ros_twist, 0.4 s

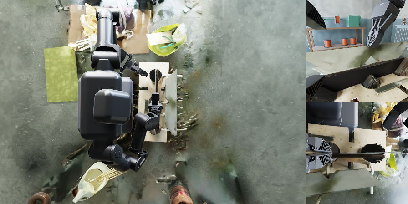R 271 31 178, 2 39 -92, 100 -1 1, 2. L 216 203 189, 81 -49 -31, -26 16 -95, 94. Camera 213 11 1996, 2 1 -100, 100 1 2

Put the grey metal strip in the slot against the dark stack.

right_twist: {linear: {x: 0.001, y: 0.001, z: -0.030}, angular: {x: 0.01, y: 0.00, z: 0.00}}
right_gripper: {position: 0.000}
left_twist: {linear: {x: 0.000, y: 0.000, z: 0.000}, angular: {x: 0.00, y: 0.00, z: 0.00}}
left_gripper: {position: 0.094}
